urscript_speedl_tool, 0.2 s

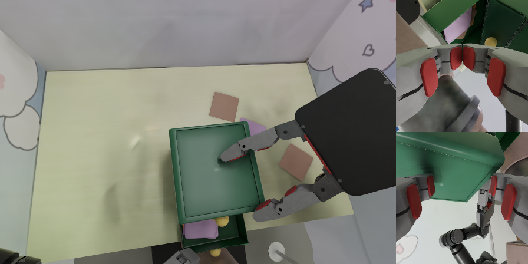R 139 383 5, -58 75 -33, 44 -6 -90, 106. L 52 519 -162, 71 53 46, 5 -69 72, 9. Camera 629, 11 95 28, 99 -12 0

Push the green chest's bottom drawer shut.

speedl(in_tool([0.000, 0.000, 0.000, 0.00, 0.00, 0.00]), a=5) # right
rq_move(1) # right
speedl(in_tool([0.007, -0.151, -0.031, -0.20, 0.19, 1.14]), a=5) # left
rq_move(234) # left
